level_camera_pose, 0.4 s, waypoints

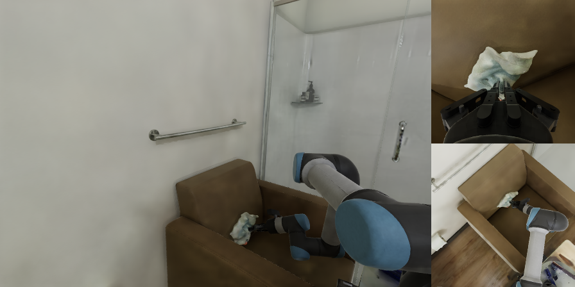R 210 719 1005, -74 49 46, 67 48 57, 10. Camera 448, 0 23 97, 100 -2 0
R552680501426549546567548557010

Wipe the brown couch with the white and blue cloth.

R553685500424547545565554554000
